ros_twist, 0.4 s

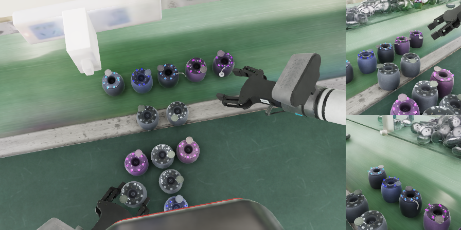R 370 -169 80, 53 58 -62, 73 -69 -2, 64. L 172 81 79, 61 -54 -59, -66 -75 0, 51. Camera 118 8 783, 28 -5 -96, -18 -98 0

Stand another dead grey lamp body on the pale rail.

right_twist: {linear: {x: -0.078, y: 0.055, z: 0.015}, angular: {x: -0.04, y: 0.01, z: 0.25}}
right_gripper: {position: 0.065}
left_twist: {linear: {x: 0.124, y: 0.028, z: 0.055}, angular: {x: 0.00, y: 0.00, z: 0.00}}
left_gripper: {position: 0.042}
